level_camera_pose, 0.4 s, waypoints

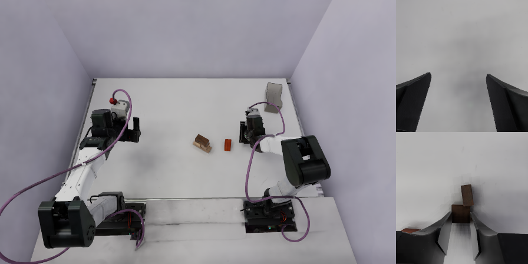R 256 917 533, -2 71 70, 100 0 2, 29. L -273 786 477, 19 61 77, 98 -5 -20, 91. Camera 940, 2 86 52, 100 -3 0
R564729383498571570600500502029 L432696369519561577598495480091

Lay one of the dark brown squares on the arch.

R562719379495576564600501507000
